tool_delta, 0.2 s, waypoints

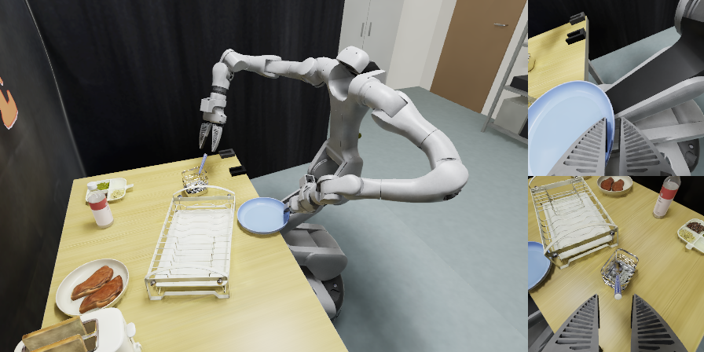R -254 707 1265, -22 86 -45, -90 0 43, 54. L 101 867 1011, -33 76 56, 94 28 18, 21. Camera 893, 0 56 83, 100 0 0

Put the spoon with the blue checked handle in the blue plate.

R502504532499501501491 L499501485500500500509
